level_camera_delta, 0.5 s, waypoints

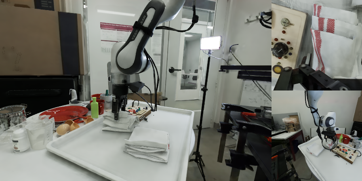R -71 247 598, 0 100 -1, -24 -1 -97, 88. Camera 303, 0 18 98, 100 -2 0

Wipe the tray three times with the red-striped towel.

R499505501500501499456
